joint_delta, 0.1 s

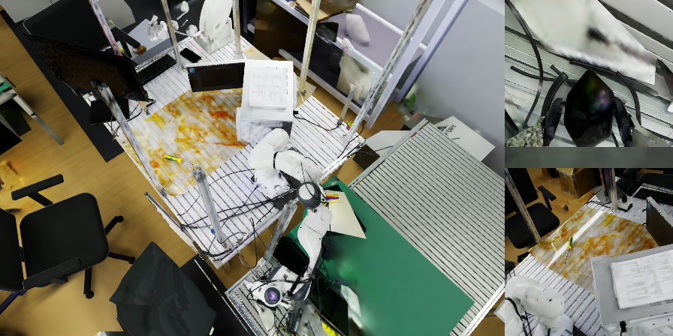R joints 10 -79 114 -89 76 107 36, -506 406 -26, 5 -10 -99, 91 42 1, 60. Camera -579 590 1745, 35 -29 -89, -64 -77 0

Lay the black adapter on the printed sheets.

R501500500497501505494459
